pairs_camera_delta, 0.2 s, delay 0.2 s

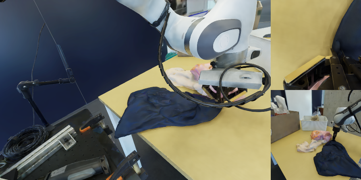R 319 53 491, 25 81 53, -83 -11 55, 8. Camera 374, -22 -84 -49

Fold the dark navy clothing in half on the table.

position x=-59 y=-73 z=-33 rotation rx=+6.4 ry=-3.2 rz=-8.4 grip=-8
